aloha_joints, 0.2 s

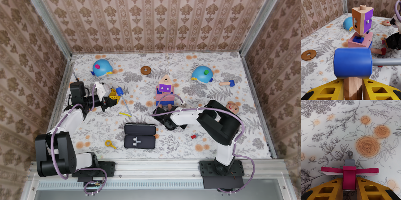R joints 52 108 54 -38 48 92, 275 -154 29, 57 -48 -67, -63 -78 2, 14. L joints 6 75 37 0 65 37, 311 186 185, 42 -86 -27, -90 -44 -1, 18. Camera -154 6 958, 49 2 -87, 0 -100 -3
[0.099, 1.305, 0.647, -0.004, 1.127, 0.644, 0.19, 0.901, 1.877, 0.947, -0.668, 0.836, 1.601, 0.15]

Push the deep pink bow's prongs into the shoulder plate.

[0.099, 1.305, 0.647, -0.004, 1.127, 0.644, 0.00, 0.956, 1.768, 1.061, -0.808, 0.820, 1.521, 0.00]
